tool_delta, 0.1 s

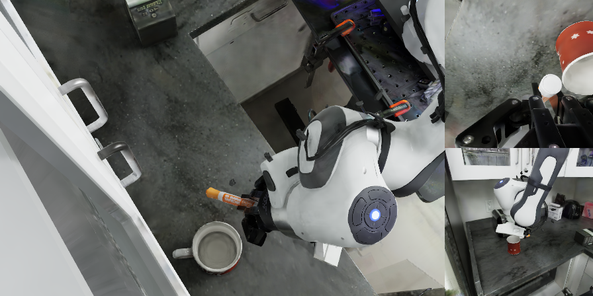R 44 902 177, -38 90 21, -34 8 -94, 17. Camera 1056, 0 95 30, 100 0 0

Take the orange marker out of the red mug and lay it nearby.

R510465531513482527483
